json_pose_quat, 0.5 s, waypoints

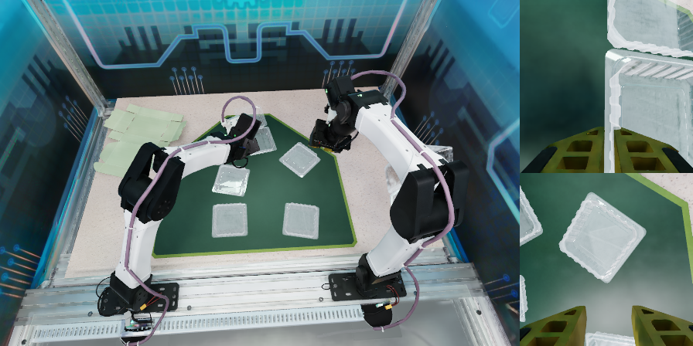R 362 -212 166, 29 17 -94, -19 -95 -23, 29. L 465 12 54, 65 -11 -75, 19 -93 30, 5. Camera -136 -6 824, 53 -3 -85, -6 -100 0
{"right": {"position": [0.362, -0.212, 0.166], "rotation": [0.101, -0.979, 0.113, -0.136], "gripper": 0.029}, "left": {"position": [0.465, 0.012, 0.054], "rotation": [0.109, 0.925, 0.144, 0.335], "gripper": 0.005}}

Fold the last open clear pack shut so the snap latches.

{"right": {"position": [0.362, -0.213, 0.166], "rotation": [0.100, -0.979, 0.113, -0.134], "gripper": 0.030}, "left": {"position": [0.468, -0.003, 0.042], "rotation": [-0.003, 0.841, 0.402, 0.361], "gripper": 0.000}}
